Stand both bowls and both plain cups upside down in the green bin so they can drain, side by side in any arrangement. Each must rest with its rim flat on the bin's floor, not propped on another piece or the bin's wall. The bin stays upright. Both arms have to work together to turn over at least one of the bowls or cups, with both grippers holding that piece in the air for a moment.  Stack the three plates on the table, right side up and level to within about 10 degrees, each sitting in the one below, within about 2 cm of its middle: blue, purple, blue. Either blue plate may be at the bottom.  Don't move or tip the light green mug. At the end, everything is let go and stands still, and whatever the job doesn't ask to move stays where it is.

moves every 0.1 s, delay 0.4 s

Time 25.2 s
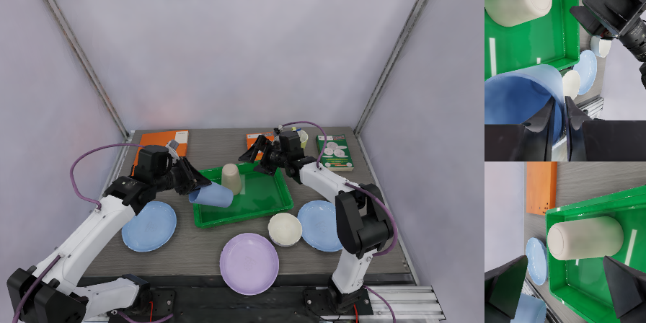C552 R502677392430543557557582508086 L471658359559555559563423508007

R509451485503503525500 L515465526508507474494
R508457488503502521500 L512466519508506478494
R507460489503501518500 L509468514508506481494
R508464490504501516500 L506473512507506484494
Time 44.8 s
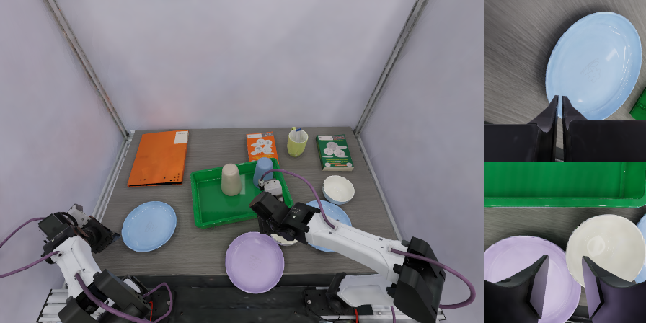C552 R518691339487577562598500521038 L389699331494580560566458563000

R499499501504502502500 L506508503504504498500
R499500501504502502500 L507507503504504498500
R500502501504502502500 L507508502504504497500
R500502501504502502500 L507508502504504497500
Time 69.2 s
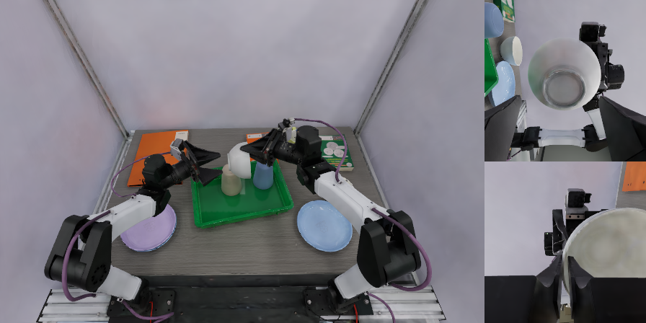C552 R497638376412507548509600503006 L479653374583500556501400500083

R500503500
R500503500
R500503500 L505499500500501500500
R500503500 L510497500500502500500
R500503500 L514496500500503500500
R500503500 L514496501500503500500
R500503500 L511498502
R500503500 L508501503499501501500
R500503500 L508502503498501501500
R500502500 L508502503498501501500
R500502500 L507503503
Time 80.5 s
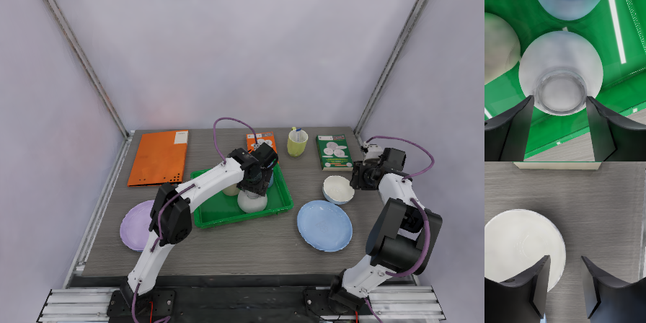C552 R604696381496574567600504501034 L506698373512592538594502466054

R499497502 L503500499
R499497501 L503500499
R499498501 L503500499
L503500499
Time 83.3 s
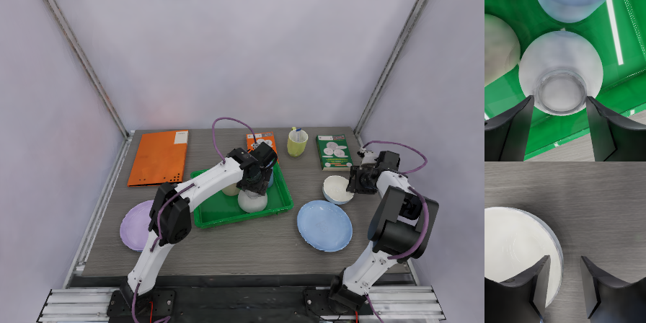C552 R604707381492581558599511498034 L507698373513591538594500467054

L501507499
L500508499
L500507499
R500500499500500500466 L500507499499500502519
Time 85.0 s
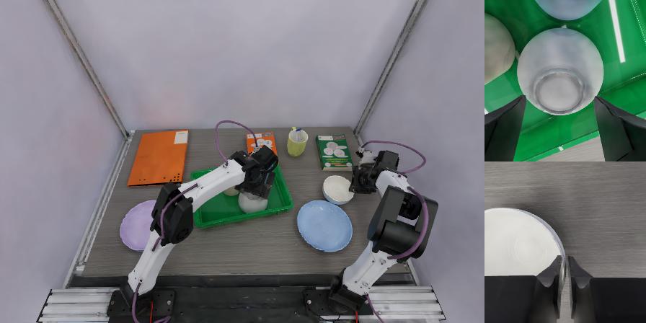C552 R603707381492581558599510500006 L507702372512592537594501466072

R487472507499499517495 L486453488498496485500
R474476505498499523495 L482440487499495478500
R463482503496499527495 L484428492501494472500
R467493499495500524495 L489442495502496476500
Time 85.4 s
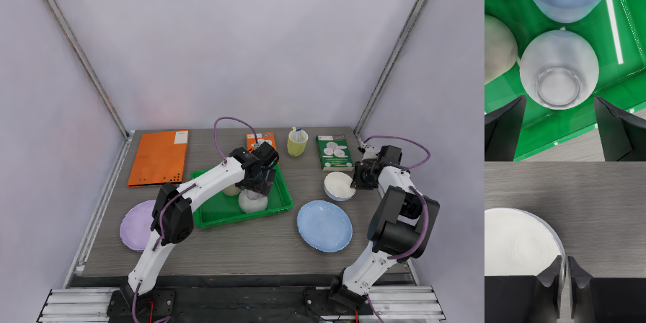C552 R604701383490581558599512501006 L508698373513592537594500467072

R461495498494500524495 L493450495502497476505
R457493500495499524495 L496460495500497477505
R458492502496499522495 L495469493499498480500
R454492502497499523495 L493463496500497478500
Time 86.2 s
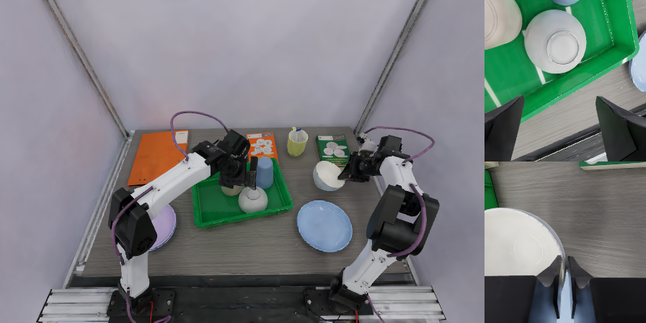C552 R588691385463574556590543503006 L498679367536586536593471478076

R452489495500500521495 L497466499502498477500
R451485495501500521495 L496468500502498476500
R451483496502500521495 L496468501503498476500
R453484496502500521495 L496468502504499476500
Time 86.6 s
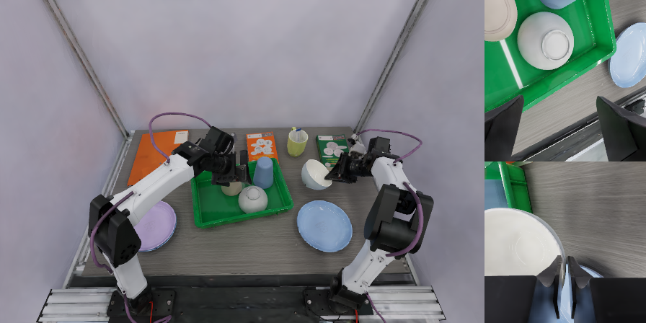C552 R575691384449568553581559501006 L495672367548580537588455483079

R452484496501500521495 L497468504504499476505
R452482496501500521495 L497468505505499475505
R454481497501500521495 L497470504505499476500
R454477497502499521495 L497471504505499476500
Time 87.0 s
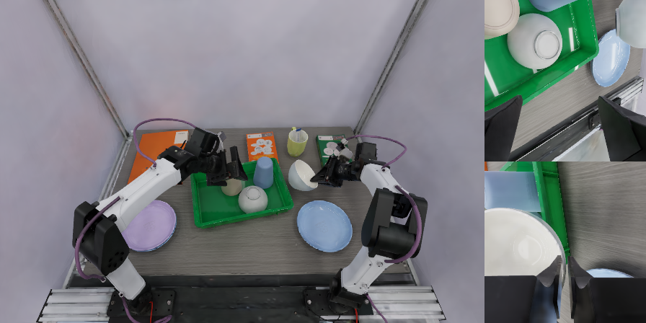C552 R560691381438559552570572501006 L492669367558572539580441489080

R455475498502499521495 L497470505505499475500
R459475499502500520495 L497470505506499476500
R458472500502500520495 L496470505506499475500
R458470500502500521495 L495469505506499475500
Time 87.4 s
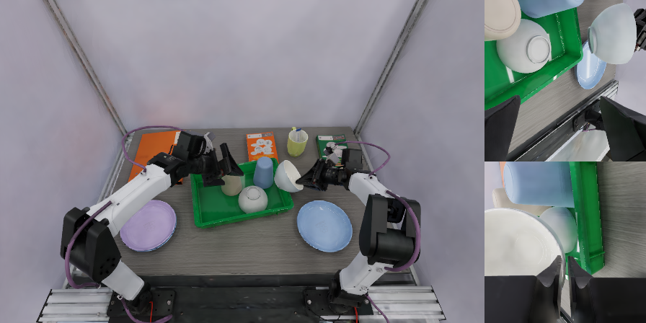C552 R546689379429549551557582500006 L489668369567562541569428494085

R463470501502500519495 L496469504507500477500
R463469501502499520495 L494467504507500477500
R463467503502500520495 L493466502508499476500
R467471503502500518495 L493467500508500478500
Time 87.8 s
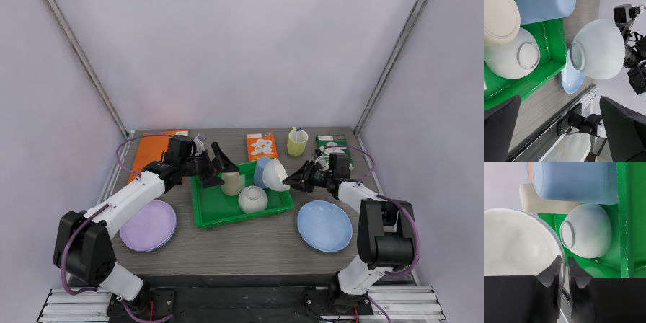C552 R533686377422537550542591499006 L487667371574550545556417500085

R464474503501500519495 L492465498508499477500
R465479505499502519495 L493462498508499477500
R469484507498503518495 L492463497508500479500
R472485507498503517495 L492464496509500481500
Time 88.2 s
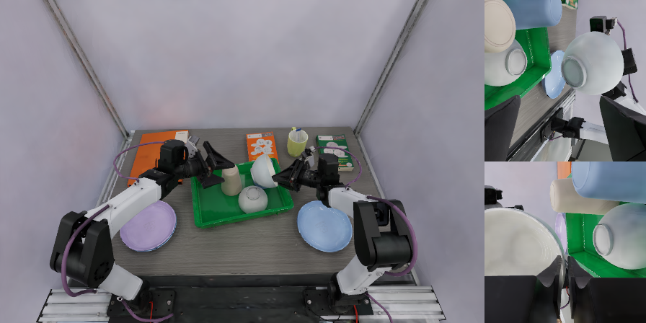C552 R521679376416523549527596500006 L485666374579537548540409504085

R478485509499504515495 L493464495509500483500
R482486509500505513495 L494468493509500485500
R485488508500505512495 L494471492508501487500
R490490509500505509495 L494472493508501490500
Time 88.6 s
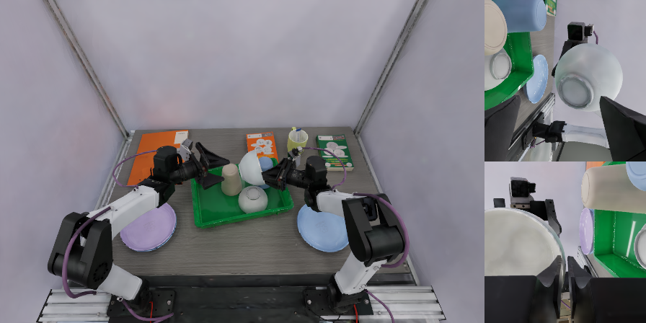C552 R509673375411510545511599500006 L483663375582524552524403506085

R493493509500505508495 L494474493508501491500
R494495509500505507495 L495477493508501493500
R493496509500504507495 L495480492508501493500
R493496509500504507495 L495481492507501494500
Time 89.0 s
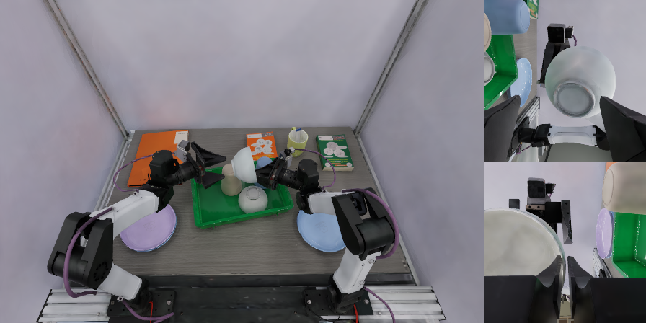C552 R502669375410501544500600499006 L482660375583513555512401506085

R493496509500504506495 L495482493507501494500
R495494509501504506495 L495483494507501495500
R497494509502505505495 L495484494507501496500
R499495510502505504495 L495486494506501497500
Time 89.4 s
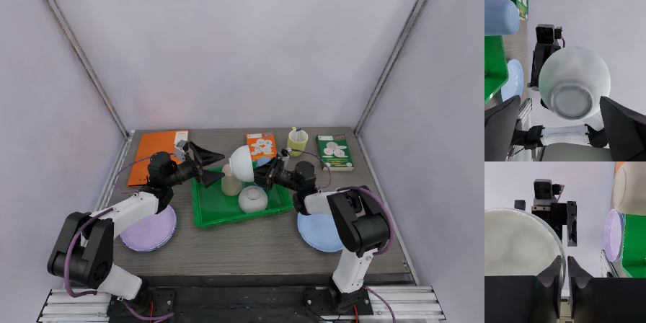C552 R499668375411496545495600498006 L481658375583508556506400506085

R501496511502505503495 L495488494506501498500
R501497510501504502495 L496490494505501499500
R501498510501504502495 L498490495505501499500
R501498510501504502495 L499492496504501499500
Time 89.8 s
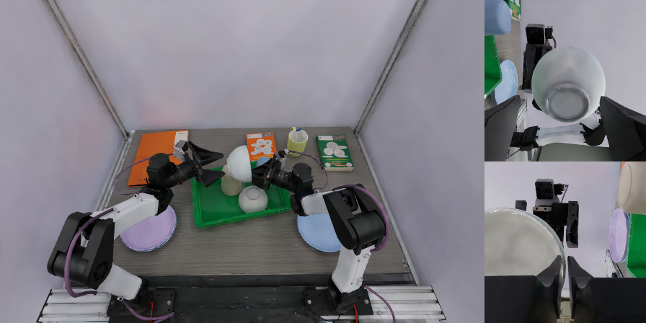C552 R497668374411494545492600497006 L481656375583504556502400505085

R501498509501504502495 L500497498
R501496507501503502495
R500494505 L500503501
R500494502 L500503501
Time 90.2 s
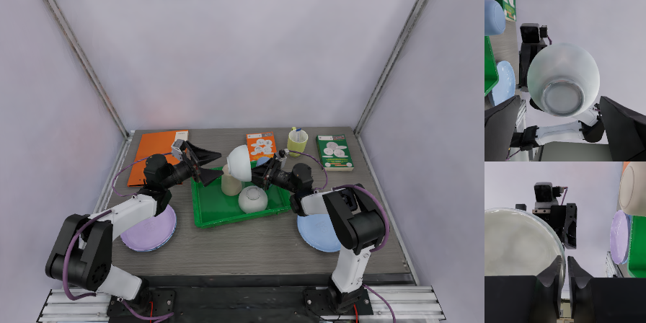C552 R497668375411493546491600498006 L480653374583501556501400500085

R500497501 L500503501
L500503501
L500502501
L500502501
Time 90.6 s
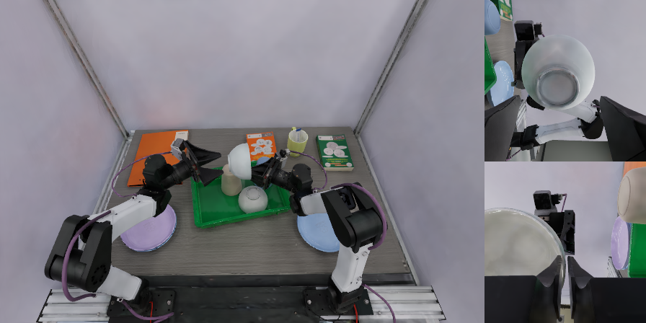C552 R498667377413492548489599498006 L480653373583499555500400498085

L500502501
L500502501
L500502501
L500502501
L500502501
L500502501
L504501502499501501500
L509500503499502501500
L513499504499503500500
L516498505499504500500
L517495505500504500500
L515492503501504500500
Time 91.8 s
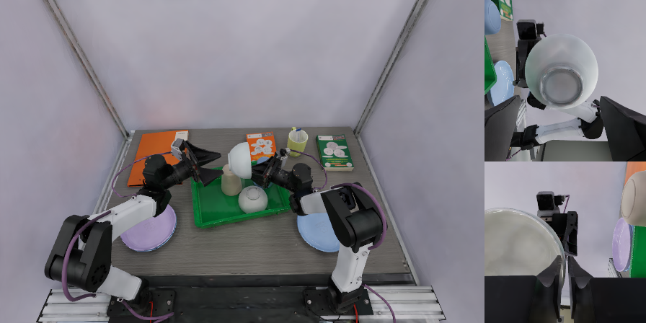C552 R498667377413491549489599499006 L480653373583500555500400499085

L514492503502503500500
L513493503502503500500
L512494503
L511494503501503500495
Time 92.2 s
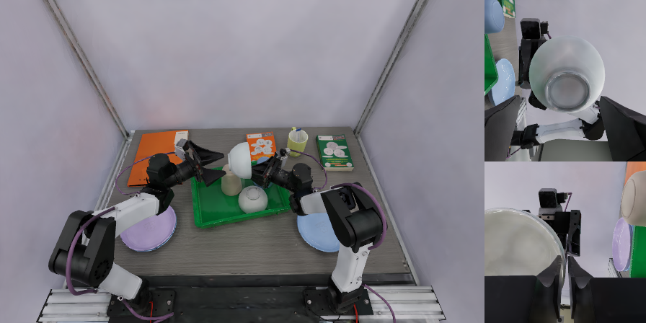C552 R498667377413491549489599499006 L482655374585501553501400501085

L510493503501502500495
L509493503502502500487
L508494502501502500490
L507494502501501500493
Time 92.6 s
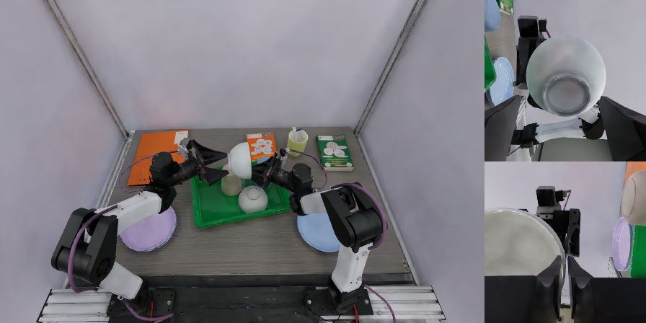C552 R497667377413491548489599499006 L485654374586501552501400501085

L506494502
L506494502
L505494502
L503497502501501500491
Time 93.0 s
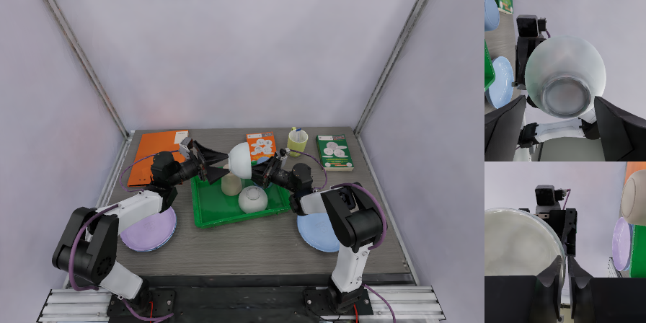C552 R497667377413491548489599499006 L485654374586501551501400501072

L501500501501500500491
L501499501501500500493
L501497500
L501497500
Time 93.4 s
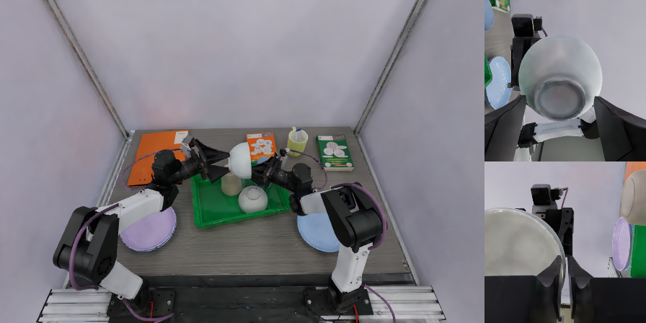C552 R498667377413491548489599499006 L487653375586501550501400500071

L501498500
L501498500502500500460
L501497500502500500460
R498500498 L501498499501501499460
R497500497 L501498498501501499460
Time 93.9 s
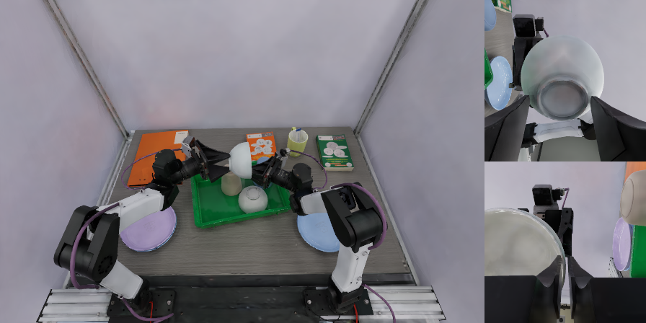C552 R498667377413491549489599498006 L487653375586501550501400501064

R497500497 L501498498501501499460
R497500497 L501498499501501499460
R497500497 L501498498
R498500497 L501498498
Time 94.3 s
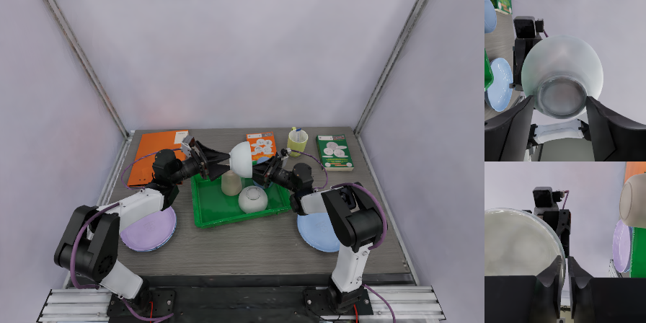C552 R498667378414491550489599498006 L487653375586501551501400501054

R497500497 L501498498
R497500497 L501498498
R498500497 L501498498
R498500497 L501498498
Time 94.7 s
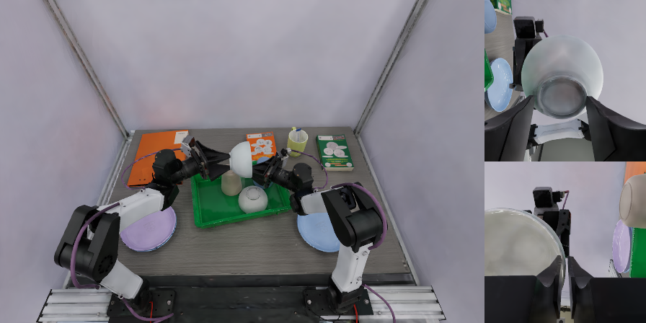C552 R498667378414491550489599498006 L487653376586501551501400501054

R497500497 L501498498
R497500497 L501498498
R497500497 L500498498
R498500497 L500498498
R498500497 L500499498
R498500497 L500499498
R498500497
R498501497500498500529 L501499499
R498501497500498500529
R504501499500499499525 L499500499
R519501509500503500500 L493504503
R530502513499504499500 L489504504498497501490
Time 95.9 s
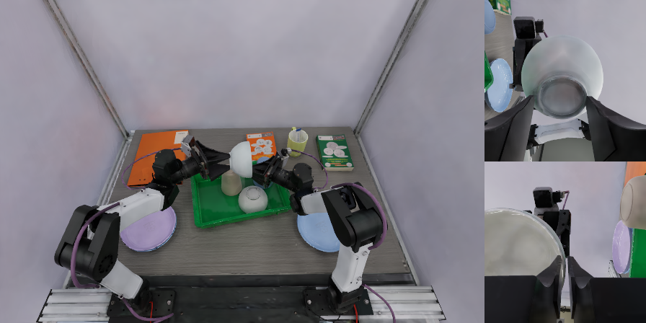C552 R498667378414491550489599499007 L487653376586501551501400500054

R538502513499505499500 L486504504498497501490
R539502514499507498500 L486505504498497504490
R535502512499508497500 L485506504497497507490
R534501508499509494500 L485507503496497512490
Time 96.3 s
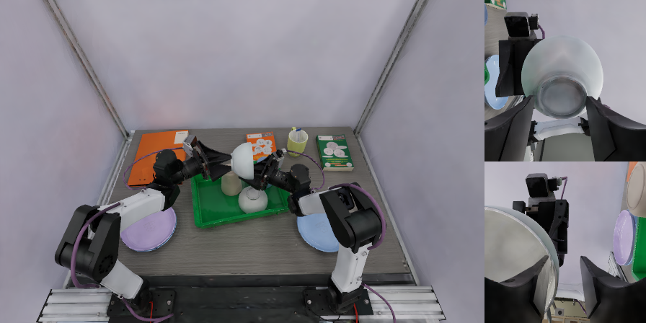C552 R495666374411490544489599499034 L488652374588499548500400498054

R537499505500510491500 L486506501497497517490
R545500504500512488500 L486503497498497521490
R549504502500513486500 L484505494498497525490
R551512499499514485500 L482511489496497528490
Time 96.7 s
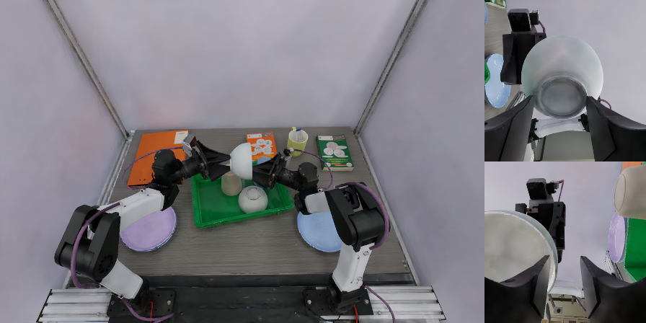C552 R502668376411493545491600499034 L487652374588500547501400498054

R550519496497514484500 L480516487494496530490
R550523493496514484500 L479519482493496531490
R550523491496513484500 L477520478492496532490
R551524488496513483500 L475520474492497533490
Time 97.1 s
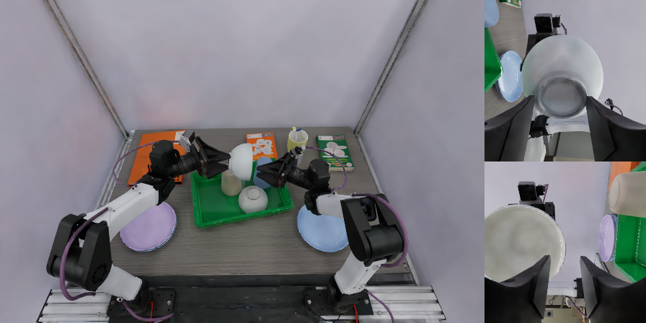C552 R512665375413499550501600503034 L486649372588512546515401496054

R550525487496513483500 L474518471493497534490
R550526485496513483500 L471518470493497535490
R549528484495513484500 L469518469493497536490
R549530483495513484495 L467519469493497536490
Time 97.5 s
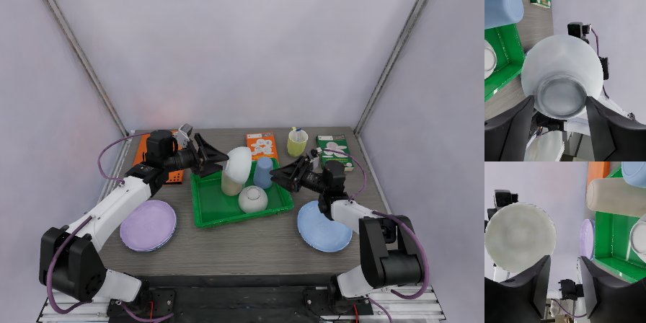C552 R523668372419510557515599504034 L483648370582531548537407496054

R548530482495513484495 L465521470493498536490
R548530481495513483495 L464526474492498537490
R548530481495513483500 L464530477491497538490
R548530481495513483500 L466536485491497538490
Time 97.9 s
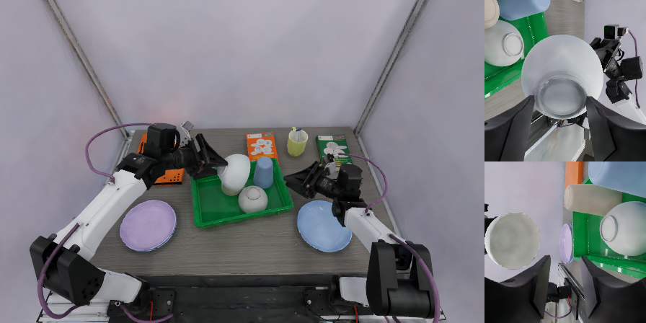C552 R535670367427521565530595504033 L481647364571551548560420497054

R548532480494514483500 L467542489490497539490
R548533480494514483500 L468548497491497539490
R547532479494514483500 L469551503492497539490
R545531480495514483500 L472554509493498536490
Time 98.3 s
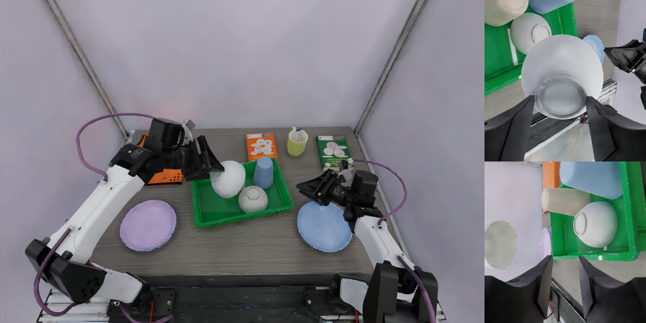C552 R546674363436530571544590502029 L477647360556567548578437497054

R543530480495513484500 L474554512494498533490
R536527483495511487500 L475543510496498527490
R537527482494512487500 L477541509497499525490
R539528481495512486500 L479540509498499524490
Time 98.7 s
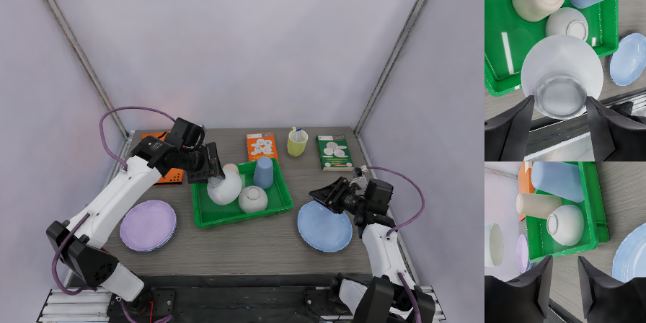C552 R558679358448538576557582498029 L476658361535582545592461500054

R543529478495514485500 L480543507498499523490
R545529477495514484500 L479547504497499523490
R545529477495514483500 L477545499497499519490
R544529477495514483500 L475542496497499516490
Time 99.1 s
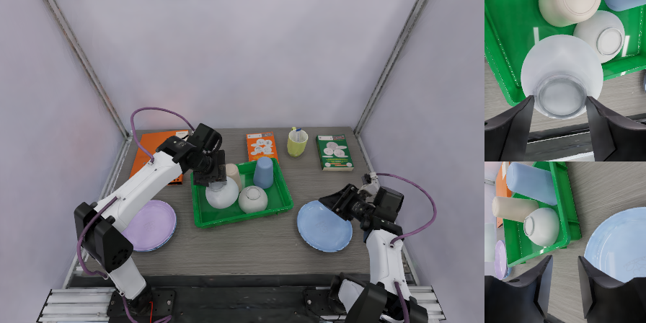C552 R566683354458544580567574495029 L476671366518589542598480501054

R543530476495514483500 L475538496497499513490
R543529476496513484500 L476534496497499511490
R541528477496513484500 L478530496497499510490
R538526479496512486500 L478527495497499510490
